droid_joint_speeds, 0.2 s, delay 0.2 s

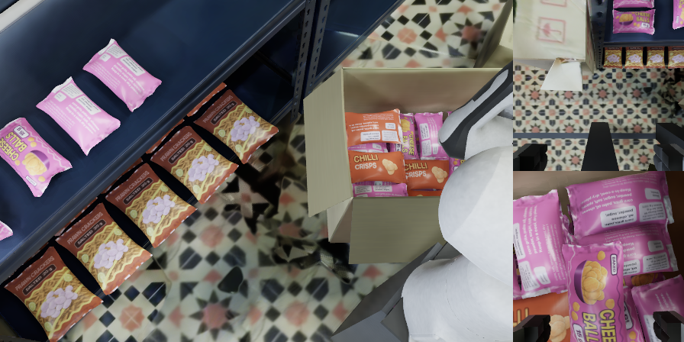R joints -78 84 -1 -101 -13 186 36, 103 -710 251, 0 0 -100, -83 -56 0, 78. L joints 1 -38 0 -159 0 120 45, 329 272 868, 0 1 -100, 0 -100 -1, 78. Camera 139 -9 1316, 26 -28 -93, -73 -69 0

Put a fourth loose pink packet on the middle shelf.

[0.00, 0.00, 0.00, 0.00, -0.02, 0.00, 0.02, 0.00, 0.00, 0.00, 0.00, 0.00, 0.00, 0.00, 0.00, 0.00]
